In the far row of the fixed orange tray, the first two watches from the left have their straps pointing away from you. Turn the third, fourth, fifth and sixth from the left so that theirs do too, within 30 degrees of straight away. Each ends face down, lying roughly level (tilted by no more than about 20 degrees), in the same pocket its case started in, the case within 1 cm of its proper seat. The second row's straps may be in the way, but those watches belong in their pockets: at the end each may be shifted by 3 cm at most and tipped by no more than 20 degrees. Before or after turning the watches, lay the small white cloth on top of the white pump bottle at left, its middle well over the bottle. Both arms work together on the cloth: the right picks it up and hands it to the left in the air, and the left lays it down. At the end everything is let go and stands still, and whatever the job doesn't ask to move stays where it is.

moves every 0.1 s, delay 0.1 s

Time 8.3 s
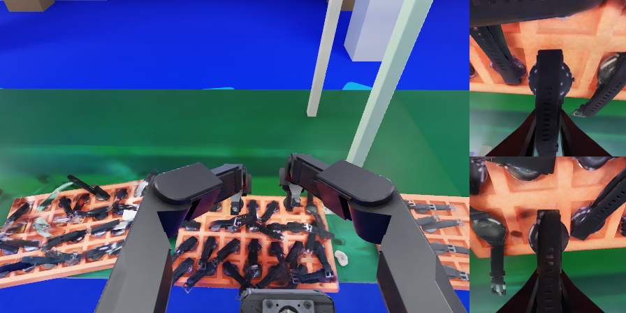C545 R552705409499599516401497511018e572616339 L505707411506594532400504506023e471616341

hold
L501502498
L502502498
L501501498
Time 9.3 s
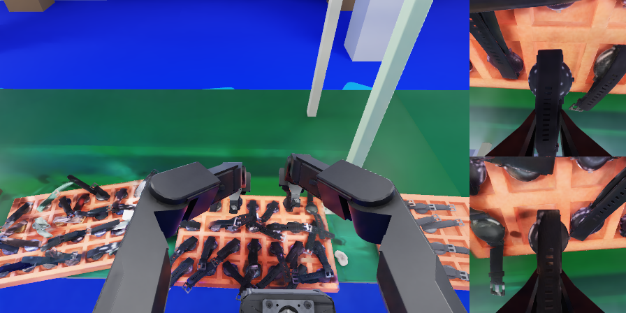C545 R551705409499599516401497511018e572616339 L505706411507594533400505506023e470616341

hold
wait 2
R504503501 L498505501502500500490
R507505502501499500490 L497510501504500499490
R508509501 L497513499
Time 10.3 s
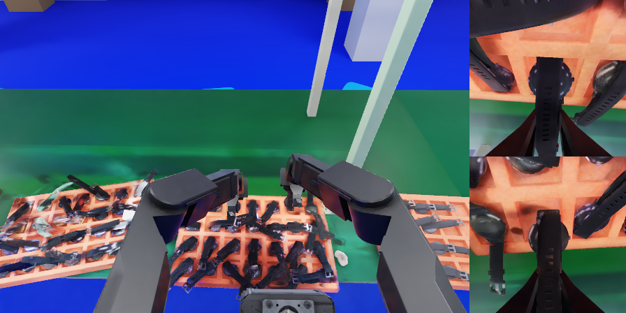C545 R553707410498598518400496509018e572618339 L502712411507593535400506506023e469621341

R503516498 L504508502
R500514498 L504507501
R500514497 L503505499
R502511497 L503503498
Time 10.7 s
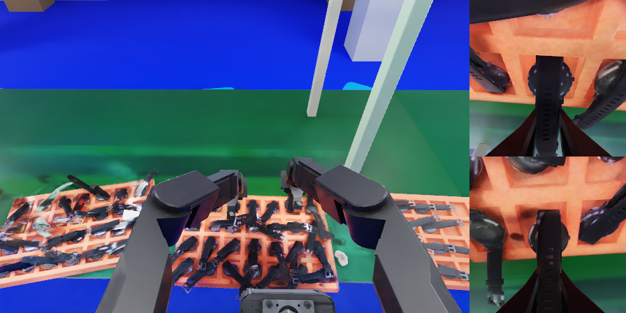C545 R553710410498598518400496509018e570620338 L503713412508593536400506505023e470622340

R502509497 L503503498
R501507498 L504503498
R501506497 L503503498
R500507496 L503503498
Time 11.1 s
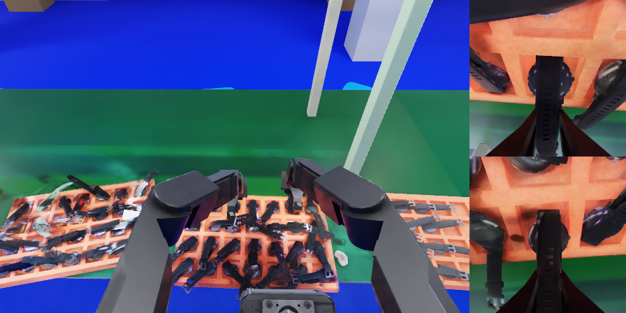C545 R554711411498598518401497510018e569622338 L503713412507593536400506505023e470622340

R500507496 L503503498
R499506497 L504503498
R500503499 L504503498
L503503498
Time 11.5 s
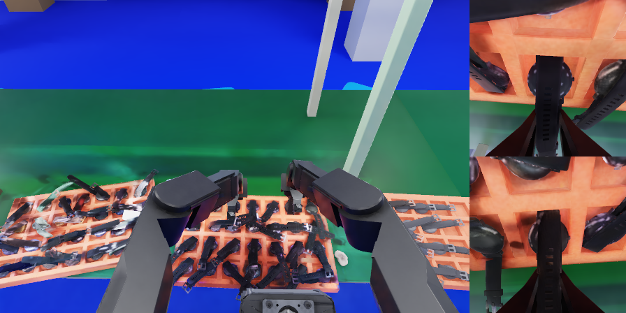C545 R553712409499599517401497510018e569622338 L503713412507593536400506505023e471622340

L504502498
L503502498
L504502498
L504502498
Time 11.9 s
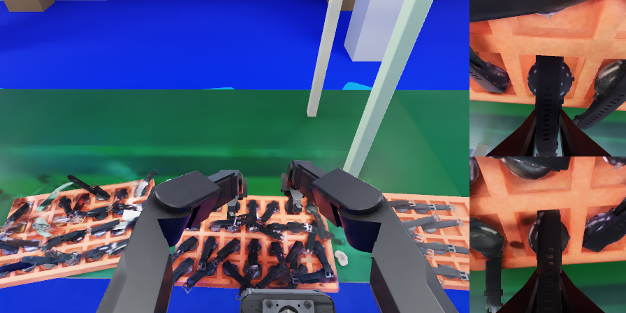C545 R554712410499599517401497510018e568622338 L503713412507593536400506505023e471622340

L503502498
R500500500500500500527 L504502498500501500524
R500500500500500500527 L504502498500501500524
R500500500500500500519 L502501498500500500517
L496495503
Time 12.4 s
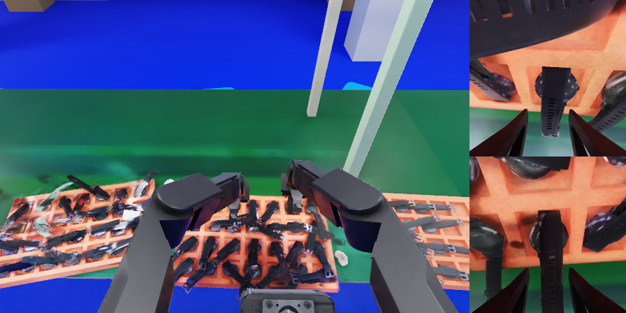C545 R554712410499599517401497510043e568622338 L505715410508593535400506506044e472623340

L494493505
L499495503
L499495503
R500491498 L498486501
R499482495 L498477499
R490468490500501502500 L492466494499500499500
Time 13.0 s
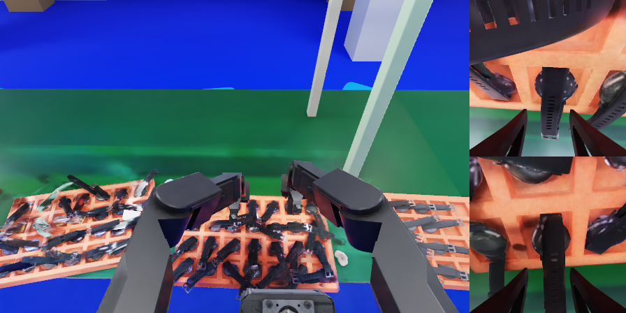C545 R554712407501599515401499511044e571620338 L503712410506593536400505505045e468620341

R484456490501504503500 L486464486497499499500
R461468482501510506500 L469474479495498500500
R446488474500515507500 L458485475493498500500
R441509471498512507500 L455496474492497500500
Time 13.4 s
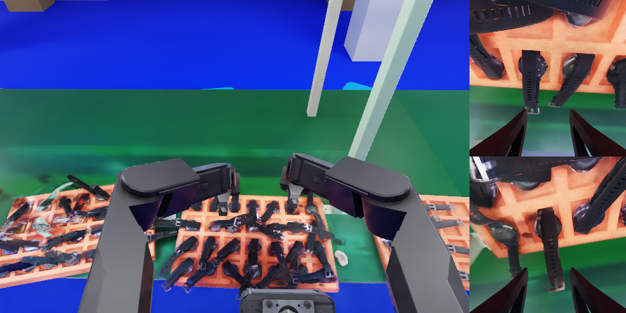C545 R551700405504598519404498529044e578614339 L493701405504595532400503502045e455611341

R446522472498510506500 L458497477494496500500e458494490
R466523478497508505500 L472498483496498501500e471497492
R481516485498506504500 L483498489497499499500
R495504497500505502500 L495498495
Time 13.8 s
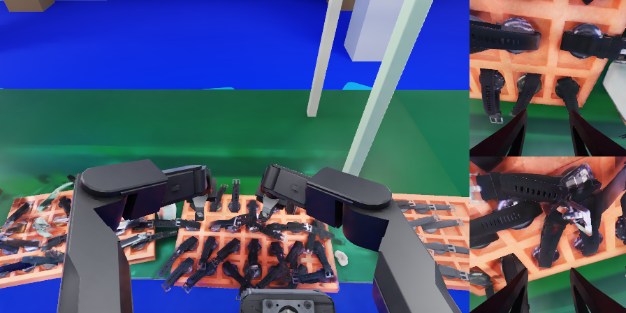C545 R533707396501598518409493541044e571620338 L476701398500597524400501496045e440608339

R498500499499502502500 L502497499
L504497501
L504497501
L504497501
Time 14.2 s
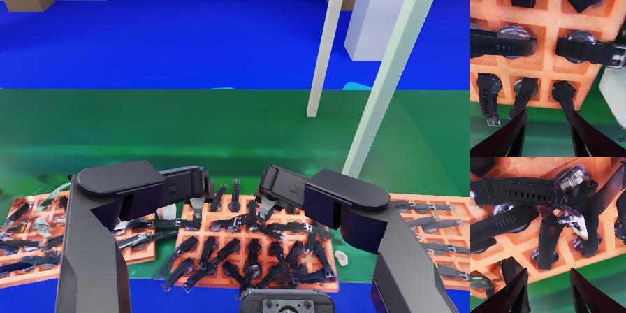C545 R533707396501598518410493543044e571621338 L475701397500597523400501496045e439607338

L504497501
L503497502
L501498501
L500498501
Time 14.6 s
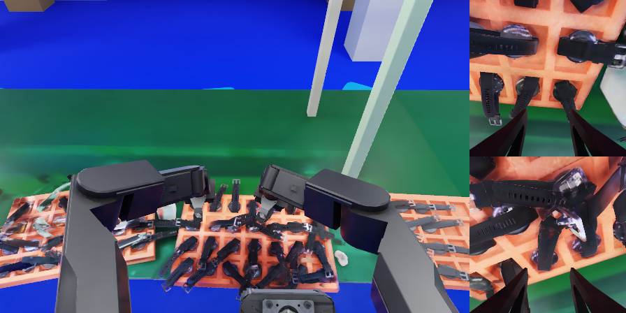C545 R532707396500598518410492544044e571621338 L476701397501597523400502496045e439607338

hold
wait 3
R500507500497500500500
R501513501495500500500
R504517503496500498500
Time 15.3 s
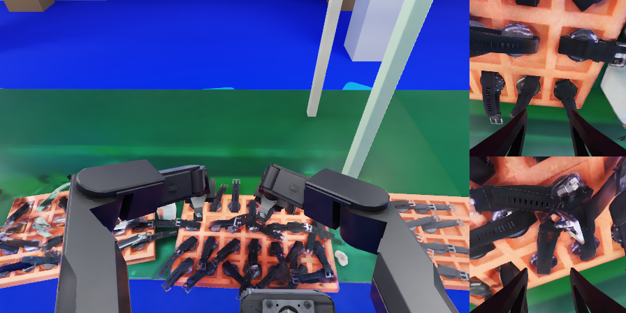C545 R532709396497599513411492545044e569622338 L476700397501597524400502496045e439607338

R503517501496500498500
R506514503497500497500
R507510504498500497500
R507508504499500497500
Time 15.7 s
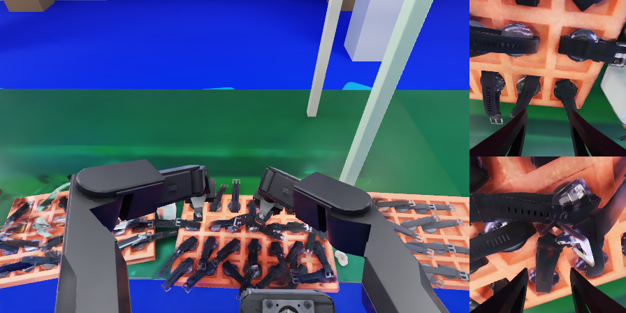C545 R531714395496600506411494544044e561624337 L476700397501597524400502496045e439607338

R505507503499500497500
R504508502499500497500
R503509502499500497500
R504507501
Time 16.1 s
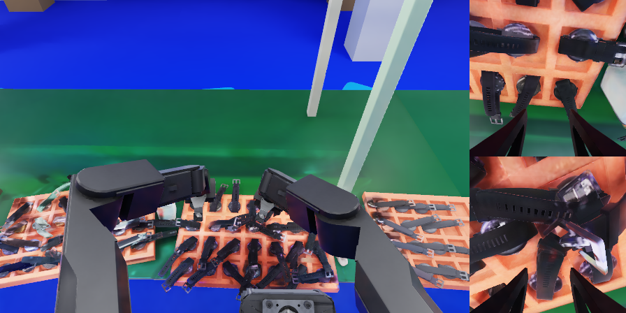C545 R532717396497600503411496544044e556625337 L476700397501597524400502496045e439607338

R505503502
R504500502
R503499503
R502499502
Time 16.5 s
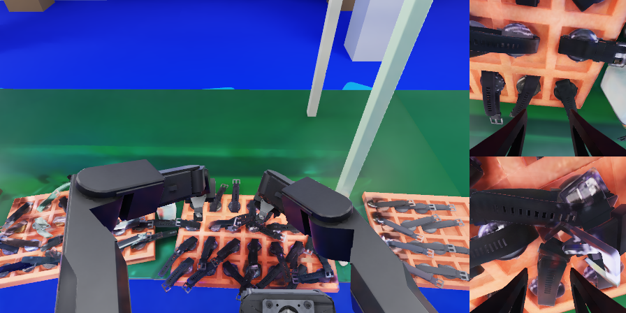C545 R532718395498600503411497546044e554627336 L476700397501597524400502496045e439607338

R502499502
hold
hold
hold
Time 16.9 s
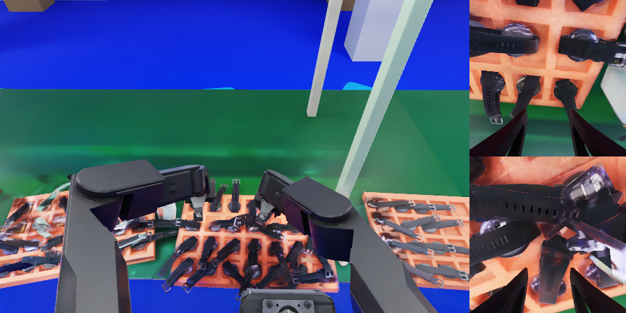C545 R533718396499600503411498545044e553627336 L476700397501597524400502496045e439607338

hold
hold
hold
R500500500499499500464
R500500501499499500464
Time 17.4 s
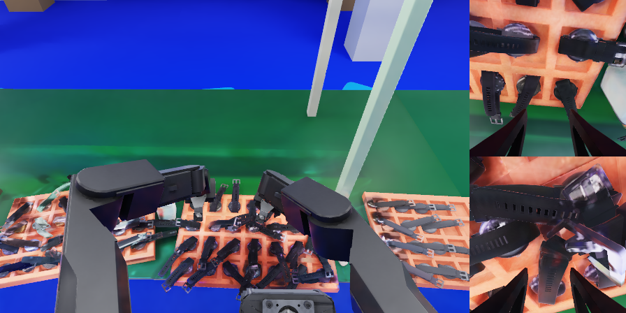C545 R533718396499600503410498544030e553627336 L476700397501597524400502496045e439607338

R501500501500501500479
R502501499500501500491
R500501499499500501491
R498501498499499502491
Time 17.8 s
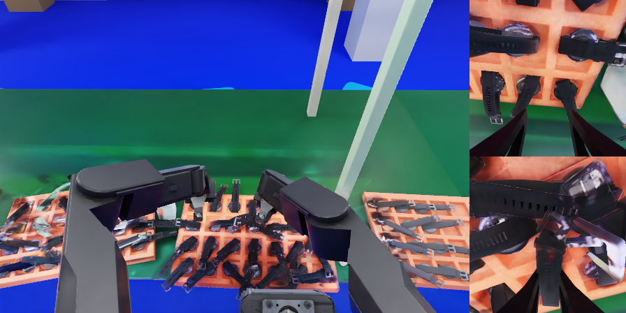C545 R532718396499600503410498544018e554626336 L476700397501597524400502496045e439607338

R502500496506498497490
R502499492512495494490
R501496489511486494490
R500493490510481493490
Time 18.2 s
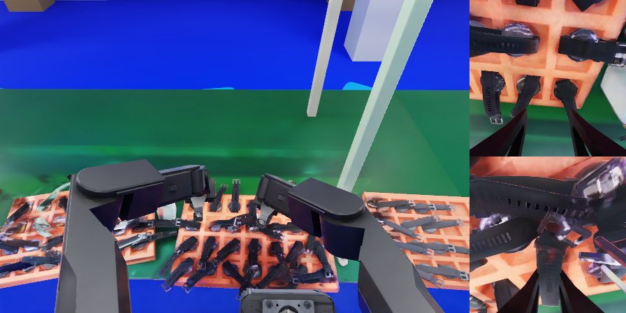C545 R534718395507598518408500538018e562626337 L476700397501597524400502496045e439607338

R499492495507484493490
R498492499503488495490
R503493509503494497490
R507493515502498499490
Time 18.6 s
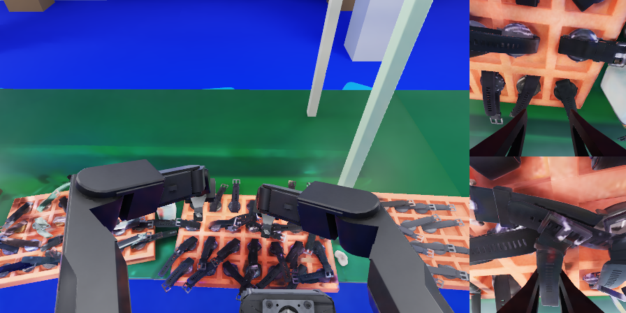C545 R534717393510596525403504523018e567625337 L476700397501597524400502496045e439607338

R511491524
R516488533502502499490
R511484534504516504490
R504480530506528509490
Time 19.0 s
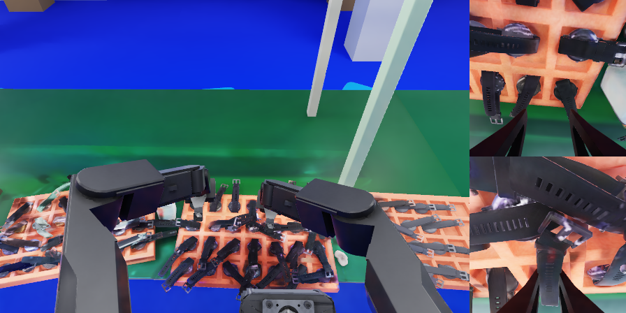C545 R537717399509597524403503524018e564625337 L476700397501597524400502496045e439607338

R489481520505538517490
R483483514504544520490
R483488508502547522490
R488494504500549521490
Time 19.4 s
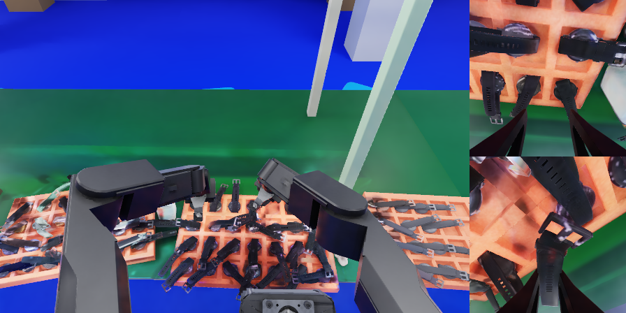C545 R533708408503595530432480571018e561625337 L476700397501597524400502496045e439607338

R496499502499551520490
R497501500497552520490e519524494
R496503499495551520490
R502504499494552519490
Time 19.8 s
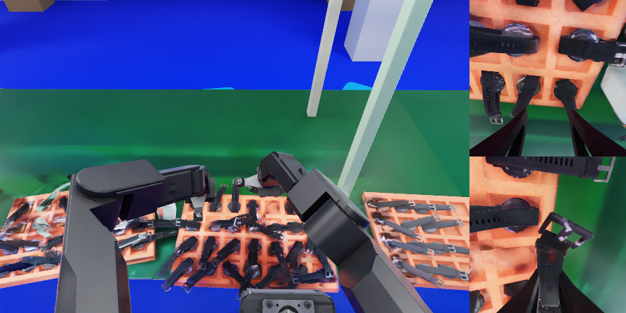C545 R530705411501595530516470594018e564633334 L476700397501597524400502496045e439607338

R504504498495551517490
R501505498498549518490e506542481
R501501500501548519490
R505496503503547517490
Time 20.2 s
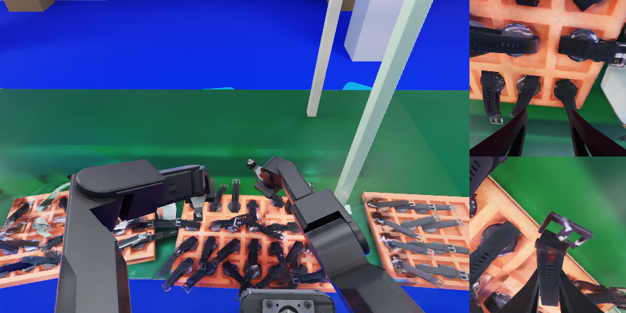C545 R535708410502597524583485554018e566647328 L476700397501597524400502496045e439607338

R502494502504540516490
R499496500503533514490
R494496500502523512490
R494496500502514509490
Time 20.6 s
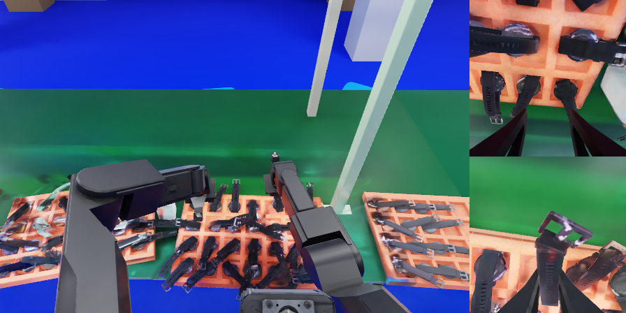C545 R540708410499596528600500504018e565656323 L476700397501597524400502496045e439607338

R496496501502507504490
R494497500
R494498500
R494498501e501498502
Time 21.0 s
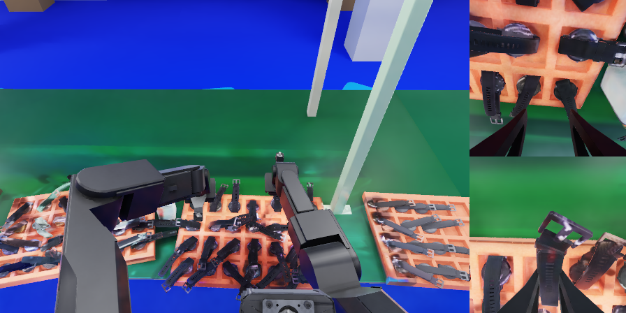C545 R540708410498596529600502498018e564657322 L476700397501597524400502496045e439607338

R495498500
R499498501
R499498501
hold
